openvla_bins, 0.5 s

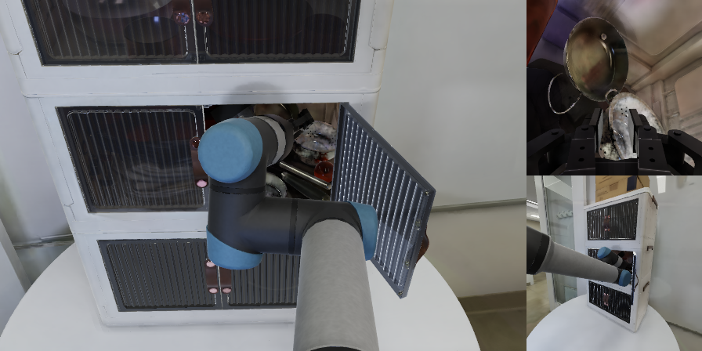R 45 -73 957, 31 -15 94, 80 -50 -34, 24. Camera 947, -1 -74 -67

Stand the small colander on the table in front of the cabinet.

128 127 132 124 128 126 71
